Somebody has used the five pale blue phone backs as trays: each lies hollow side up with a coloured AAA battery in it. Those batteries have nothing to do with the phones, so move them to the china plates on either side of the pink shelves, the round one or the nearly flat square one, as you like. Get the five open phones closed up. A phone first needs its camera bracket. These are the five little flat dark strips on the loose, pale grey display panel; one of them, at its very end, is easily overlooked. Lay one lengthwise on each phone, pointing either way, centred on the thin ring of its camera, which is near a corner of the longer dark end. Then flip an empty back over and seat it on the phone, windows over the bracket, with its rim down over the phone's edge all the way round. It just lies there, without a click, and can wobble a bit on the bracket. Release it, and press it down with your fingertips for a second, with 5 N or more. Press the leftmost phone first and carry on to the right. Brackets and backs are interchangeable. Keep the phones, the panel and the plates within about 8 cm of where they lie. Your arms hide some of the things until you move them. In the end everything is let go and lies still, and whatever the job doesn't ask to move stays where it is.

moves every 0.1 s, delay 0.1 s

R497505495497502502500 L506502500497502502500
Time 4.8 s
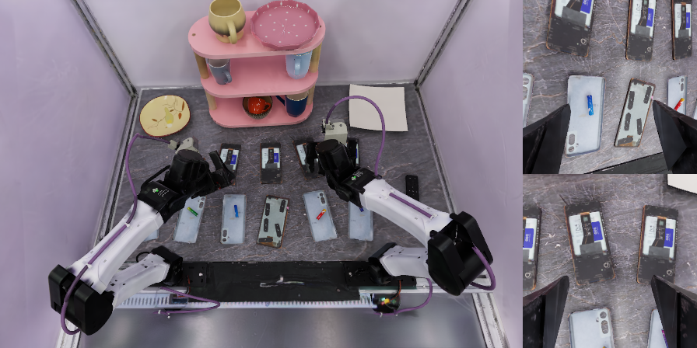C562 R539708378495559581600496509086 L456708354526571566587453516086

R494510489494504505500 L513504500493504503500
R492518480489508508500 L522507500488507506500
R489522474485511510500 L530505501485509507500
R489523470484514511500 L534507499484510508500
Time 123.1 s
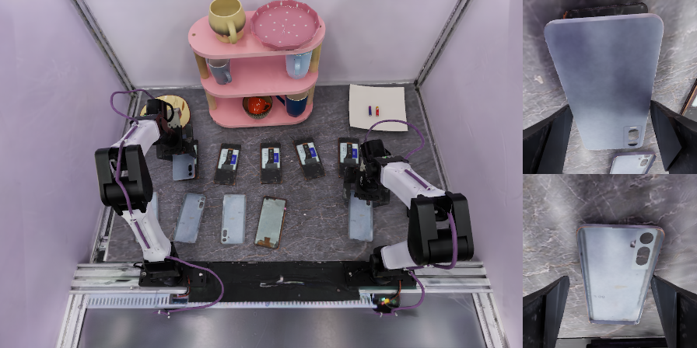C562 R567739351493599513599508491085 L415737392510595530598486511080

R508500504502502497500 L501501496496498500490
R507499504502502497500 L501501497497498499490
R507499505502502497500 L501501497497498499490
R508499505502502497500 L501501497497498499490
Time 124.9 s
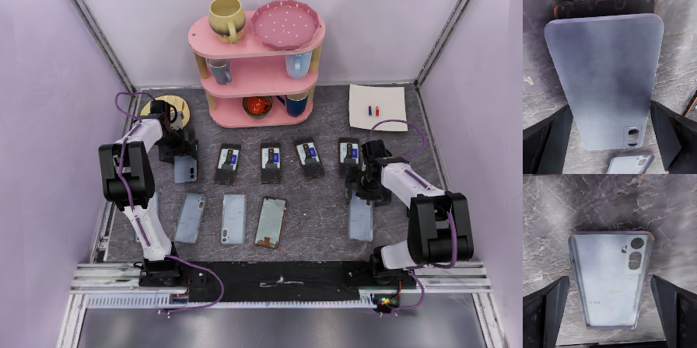C562 R569741351496599513599505488085 L416741391510597524598486513080

R500508495495498500500 L500503505499499503490
R500506496496498500500 L499502501
R500504497497499500500 L498501498
R500504498497499500500 L498500499
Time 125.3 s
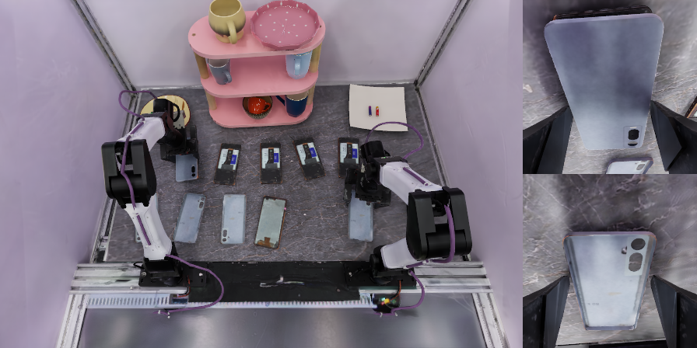C562 R569742351496599511599505488085 L417741392508597523598488514080

R500504498497499500500 L498500499
R500503498497498500500
R500502498
hold
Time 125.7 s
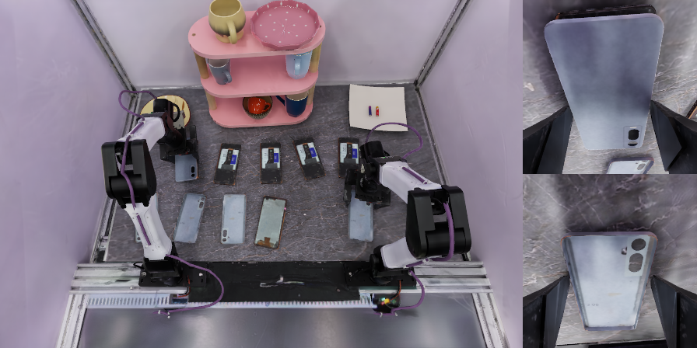C562 R569743350497600509599505488085 L416741392507597523598489514080

hold
hold
hold
hold
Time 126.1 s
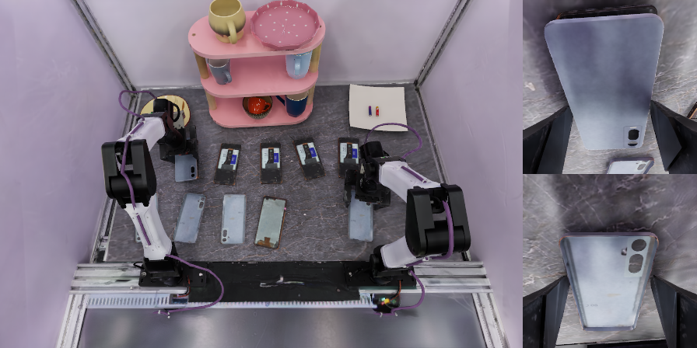C562 R569743350497600508599504489085 L416741392507597523598489514080

hold
R499499501500500500482 L502501502
R499499501500500500482 L503501503499501501490
R499499502501501500487 L504502504
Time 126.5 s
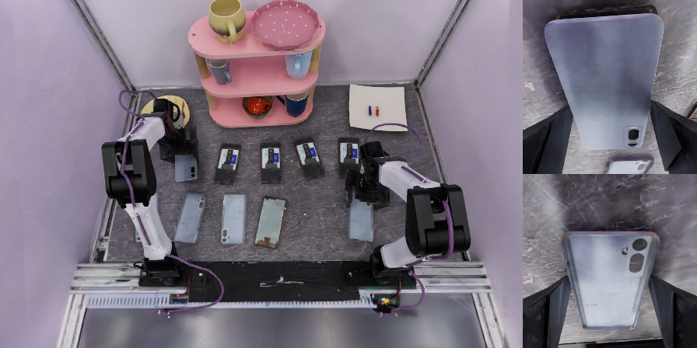C562 R569743350497600508599504490080 L416741392507597523598489514080

R499499501501501500488 L504502505
R499489501500500500488 L502503503498500502490
R499480500500499500488 L501503502498499502490
R499470501 L500503502497499503490
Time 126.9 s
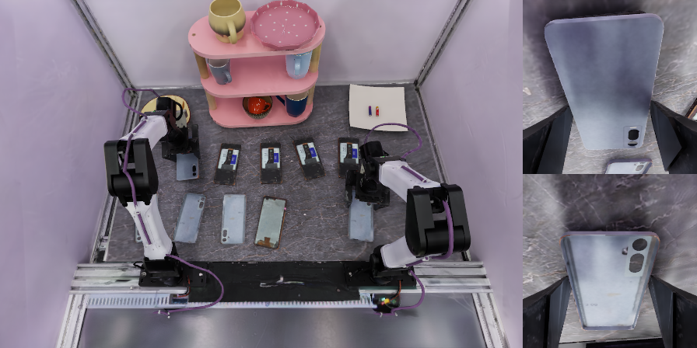C562 R569742350497600507599504490080 L417741393506597522599491513080

R499467500 L500503502498499503490
R499470497 L500503502498499503490
R499474495 L500503501498499503490
R499480493 L500503502
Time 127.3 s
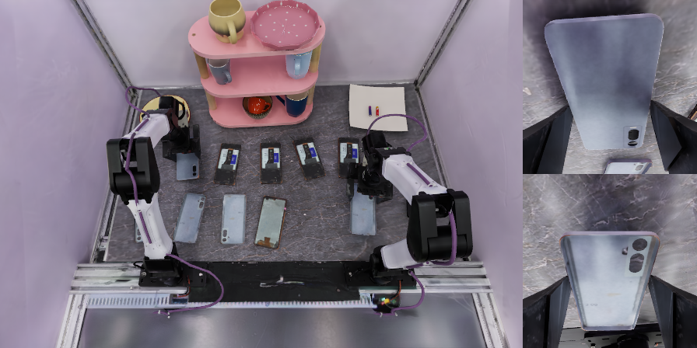C562 R569733352497600508599504490080 L417742393503598519599494514080

R499482493 L500503501
R499484495 L500503501499499502490
R499485496 L500503501
R499485498 L500503501
